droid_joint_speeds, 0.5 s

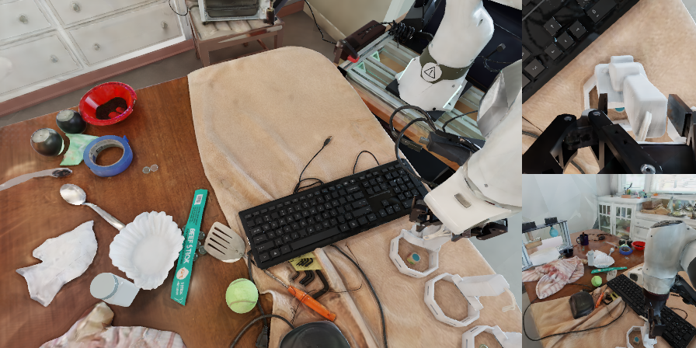R joints 13 6 15 -142 10 147 -9, 406 242 104, -7 12 -99, -46 88 14, 58. Camera 772 128 638, -32 -34 -88, -74 67 1

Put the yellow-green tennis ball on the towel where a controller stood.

[-0.05, -0.08, -0.11, 0.21, -0.06, -0.29, 0.08, 0.34]
